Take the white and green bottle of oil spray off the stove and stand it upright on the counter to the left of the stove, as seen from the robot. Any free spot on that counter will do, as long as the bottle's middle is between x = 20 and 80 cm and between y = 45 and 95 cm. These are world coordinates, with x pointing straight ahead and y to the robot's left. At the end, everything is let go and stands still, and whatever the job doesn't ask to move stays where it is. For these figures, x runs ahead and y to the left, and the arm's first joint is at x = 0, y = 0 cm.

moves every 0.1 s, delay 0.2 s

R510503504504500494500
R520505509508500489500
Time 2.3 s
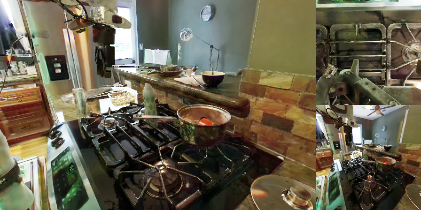C521 R454535401490599490443503582087e375454326

R533509514514499480500
R541512514518499474500
R545514512521499470500
R546514510522499469500
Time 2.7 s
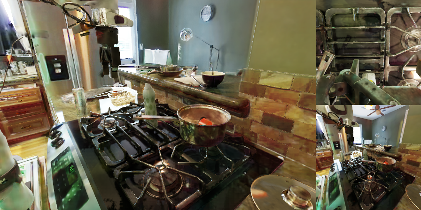C521 R462537408504600502443501582087e373455325

R544513507521499469500
R542512505519498470500
R534510502515498475500
R527508500512498480500
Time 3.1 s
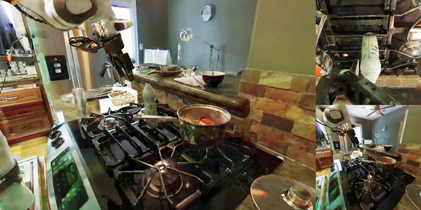C521 R477541415534591524443499582087e370456322

R516504498507499488500
R509502497503499493500
R505500496500499496500
R504499496499499497500
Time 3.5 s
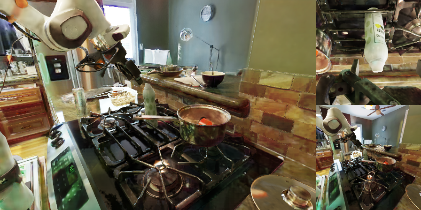C521 R483543416546582534443498582087e369456323

R504499495499499497500
R504500495499499497500
R503500495
R501501496
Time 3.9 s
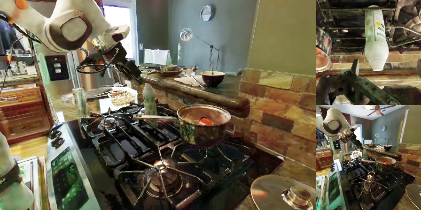C521 R483543416547581534443499582087e369456323

R499500498
hold
hold
hold
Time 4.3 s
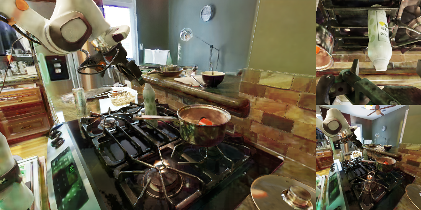C521 R484543415548581534442500582087e369456323

hold
hold
hold
hold
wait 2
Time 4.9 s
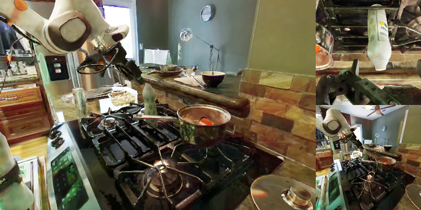C521 R484542415548581534442500581087e369456323

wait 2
R505507502
R509513503
R516523507
R521530510
R521532512
R520530513
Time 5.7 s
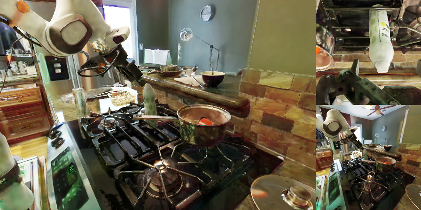C521 R486546415549580534442500582087e372455326

R518525514
R517519514
R516514513
R514512512
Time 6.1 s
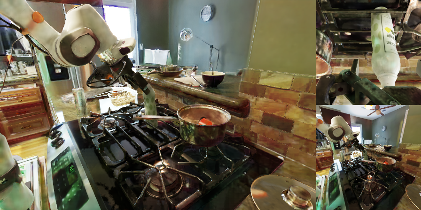C521 R489553416549581534442501582087e378453331

R513510512
R512510511
R512510511
R511510511
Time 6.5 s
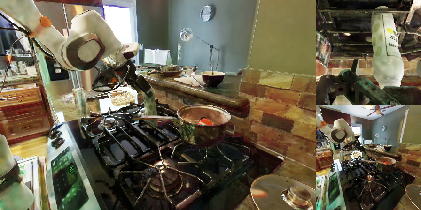C521 R491557418548581534442501581087e383452335

R510507510
R508505509
R507503508
R506502508
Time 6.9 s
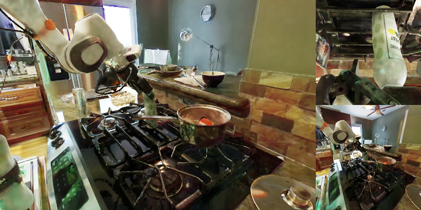C521 R493558419548581533441501581087e386452337

R505501507
R505501507
R505502506
R504502505
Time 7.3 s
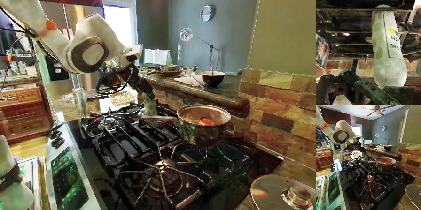C521 R493559419548581534442501581087e387452338

R502502503
hold
hold
hold
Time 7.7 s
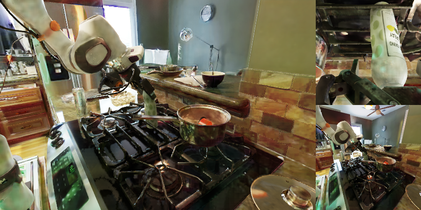C521 R494559421548581534442500582087e389452339

R499498498
R499499498
R499499498
R499499498
R499499498
R499499498
R499499498
R499499498500500500460
R499499498500500500460
R499499498500500500460
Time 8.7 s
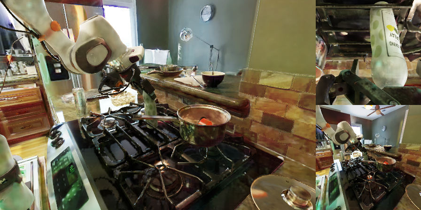C521 R494559421548581534442500582084e389452339

R499500498500500501460
R499501498500500501460
R498501499500500501460
R498502500500499501460
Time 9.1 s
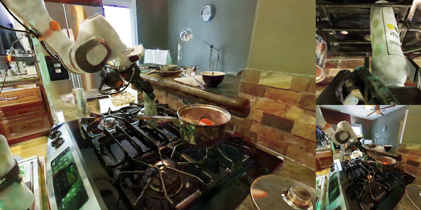C521 R495559421548581534442500582054e389452339

R497502500500499501460
R497502500499499501460
R498502500
R498502500
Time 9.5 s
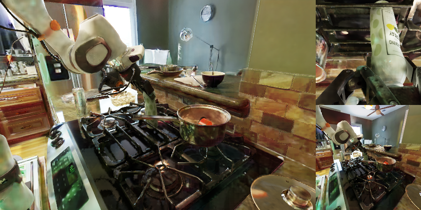C521 R495559420548581534442500582051e389451339

R498502500
R498502500
R498491500
R498480500
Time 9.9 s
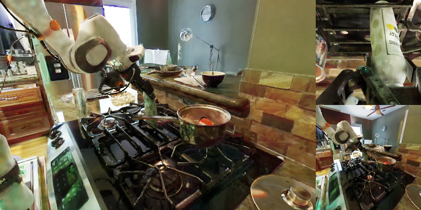C521 R495559421548581535442500581051e388452338

R498462500
R500445501
R494435509
R488431517502500497490
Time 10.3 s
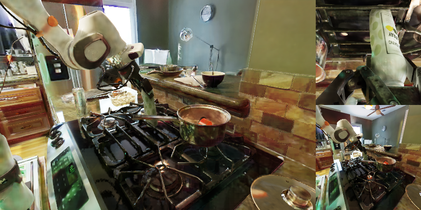C521 R493554420546583533442500581052e384452335

R490447516502500497490
R496464512502501497490
R502479507502502498490
R507488505502503498490
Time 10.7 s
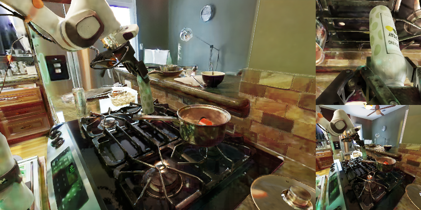C521 R488540423546582534440501580051e377453329

R509490505502503499490
R509490505502503498490
R509490505502502498490
R508492504
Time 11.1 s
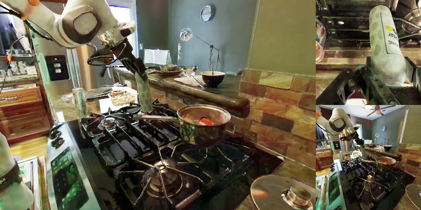C521 R487539423546582534441500581051e375454328

R507495503
R505499502
R503501501
R502502501
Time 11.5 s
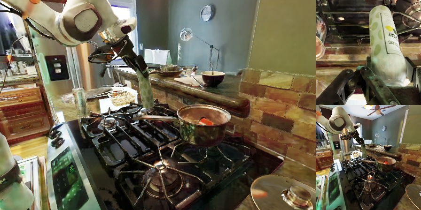C521 R489537424547581534442499582051e375454329

R502501501
hold
hold
hold
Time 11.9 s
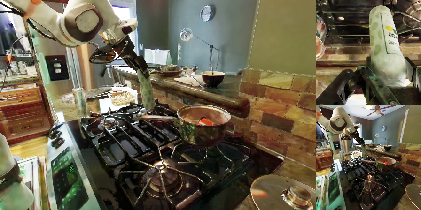C521 R489537424548581534442500582051e375454330

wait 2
R492500507500497500490
R484500514499494500490
R469500529499489501490
R458500540498484501490
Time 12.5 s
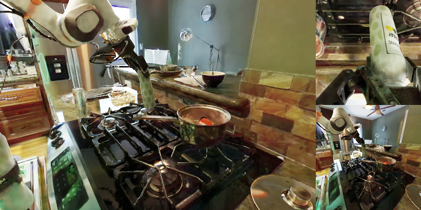C521 R489537425548581534441500581051e376453329

R445500552497479501490
R438500558496476502490
R433501563496474503490
R431502564495473504490
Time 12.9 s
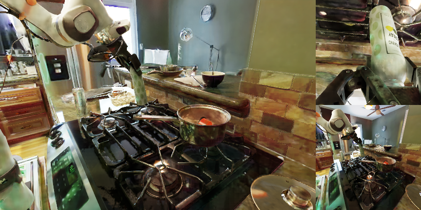C521 R478537437543581540431502572051e377453328

R431503565495472504490
R432503565494472504490
R432504565494472504490
R432504566494472504490
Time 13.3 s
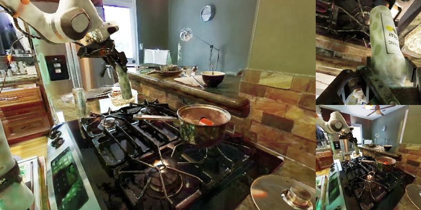C521 R455536458530583548413503549051e382452330

R432504567494472504490
R432504567494472504490
R432504568494472504490
R431504568494472504490
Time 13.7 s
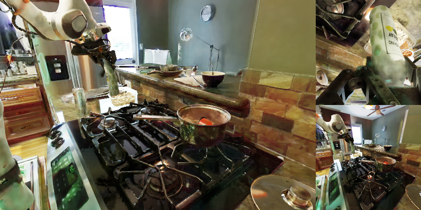C521 R435536477516585550403504525051e388452339

R432507568494472504490
R432510568494472504490
R440523560495475504490
R448534552495478504490
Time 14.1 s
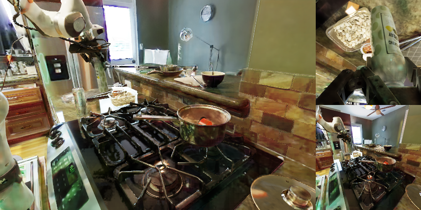C521 R418537493504587550400504502051e393453350

R461548538496483503490
R471556527496487503490
R481553517498492502490
R488548511499494501490
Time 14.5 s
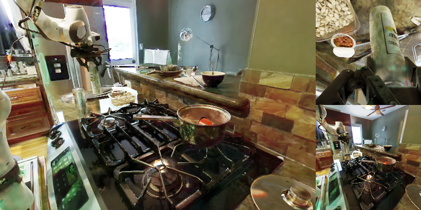C521 R404546507494588546401502483051e398457365

R492537506500496501490
R493529502500496500490
R493521500500497500490
R493517498
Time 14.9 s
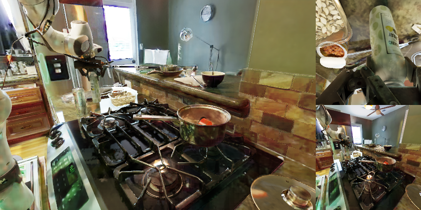C521 R402560511490589545402500479051e401461374

R493513497
R493511496500497499490
R493508495500497499490
R493506495499497499490
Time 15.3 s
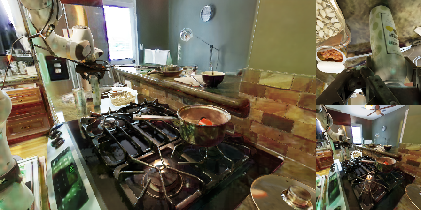C521 R402565512490589545402499479051e402462377

R494505494499497499490
R494504494
R494504494
R494504494
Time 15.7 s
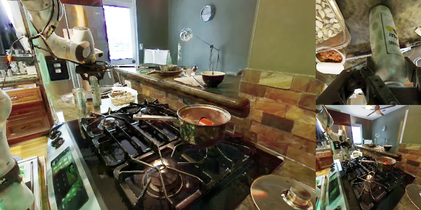C521 R402566512490589545402499479051e402463377

R495503494
R497502495
R499502495
R500502495
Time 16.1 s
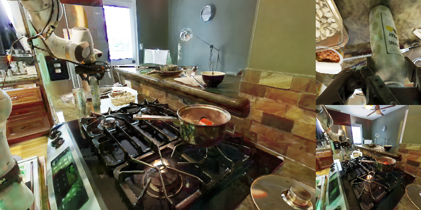C521 R400566512489589545403500477051e402463377

R500502495
R501502495
R501502495
R501502496
